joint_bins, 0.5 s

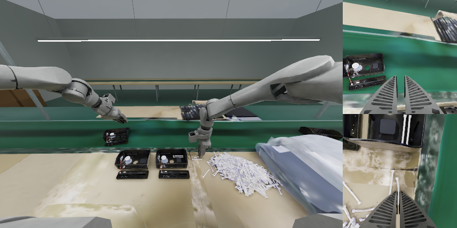R joints 39 -32 -136 -97 47 -36 43, 360 -179 14, 0 0 -100, 99 12 0, 5. L joints -77 72 155 -101 -128 38 18, 477 355 227, 57 -16 -81, -3 -98 17, 19. Base. Camera -122 25 595, 89 0 -46, -1 -100 0

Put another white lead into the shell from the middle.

133 127 128 125 128 128 132 0 128 128 128 128 128 128 128 43 128 128 128
